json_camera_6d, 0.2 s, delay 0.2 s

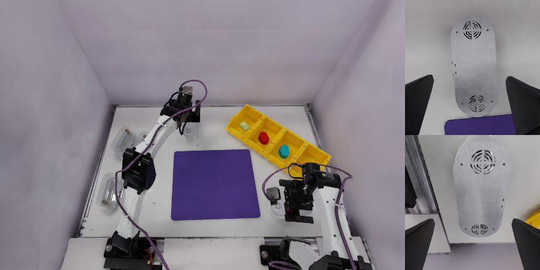R 359 273 839, -16 54 83, 4 -83 55, 94. L -79 -91 1065, 7 -23 97, 100 5 -6, 90. Camera 989, -1 -55 -84
{"right": {"position": [0.359, 0.273, 0.839], "rotation": [-0.986, -0.118, -0.117, 0.035, -0.834, 0.550], "gripper": 0.094}, "left": {"position": [-0.079, -0.091, 1.065], "rotation": [0.031, -0.972, -0.231, 0.997, 0.047, -0.064], "gripper": 0.090}}

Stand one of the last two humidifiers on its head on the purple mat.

{"right": {"position": [0.359, 0.273, 0.839], "rotation": [-0.986, -0.118, -0.117, 0.035, -0.834, 0.550], "gripper": 0.095}, "left": {"position": [-0.073, -0.084, 1.087], "rotation": [0.008, -0.966, -0.259, 1.000, 0.011, -0.009], "gripper": 0.091}}
